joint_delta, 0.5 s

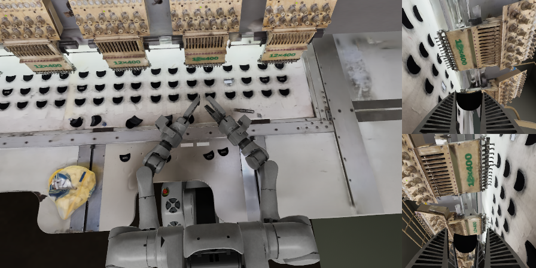R joints -82 1 8 -99 97 -43 -1, 587 -43 142, 81 58 1, -6 10 -99, 69. L joints 83 -3 -5 -108 -79 41 2, 589 15 151, 82 -57 -6, -5 -17 98, 46. Camera 32 26 1214, 35 -2 -94, -6 -100 0

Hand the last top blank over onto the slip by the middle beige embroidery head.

R500518489516503504518501 L498500500502498501500497
